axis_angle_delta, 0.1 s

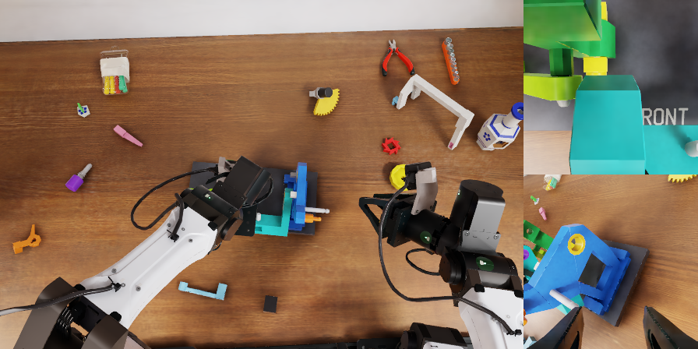R 261 -177 167, 61 59 -53, 32 -79 -52, 39. L 273 78 83, 30 -3 -95, -14 -99 -1, 14. Camera 33 35 906, 36 -2 -93, -4 -100 1

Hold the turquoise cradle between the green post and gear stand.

right position: 0.0 0.0 0.0; gripper: 4.0
left position: 0.1 -0.2 0.1; rotation: -0.76 -0.40 -0.50 0.5; gripper: 0.0
